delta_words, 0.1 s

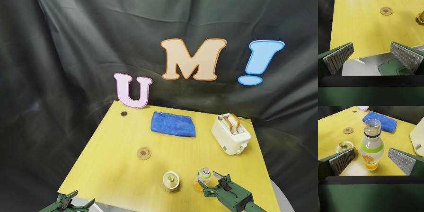R 237 771 304, -35 64 69, 89 0 45, 83. L -341 791 227, 24 73 64, 93 2 -37, 85. Base. Camera 923, 0 68 73, 100 0 0

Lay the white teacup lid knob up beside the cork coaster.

R right 14 up 25 near 25 tipaway 0 open 2 L right 44 up 5 away 19 tipnear 3 cw 12 tipleft 1 B500500500
